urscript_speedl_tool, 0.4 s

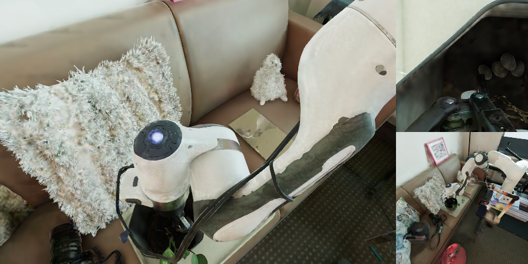R -55 593 188, -1 100 1, 67 1 -74, 37. Camera 697, 1 78 62, 100 -2 0

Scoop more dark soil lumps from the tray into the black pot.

speedl(in_tool([0.133, 0.058, -0.190, 0.01, 0.00, 0.08]), a=5)
rq_move(148)
